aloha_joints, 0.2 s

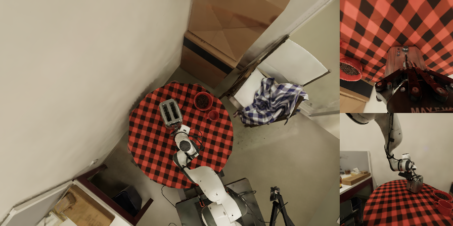R joints 2 46 3 -100 -16 165 18, 732 71 150, 32 0 -95, -1 100 0, 0. Camera 734 124 1544, 10 -3 -99, -34 -94 0
[0.037, 0.796, 0.044, -1.746, -0.279, 2.882, 0.314, 0.01]

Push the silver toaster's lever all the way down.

[0.069, 0.874, 0.010, -1.704, -0.281, 2.938, 0.350, 0.00]
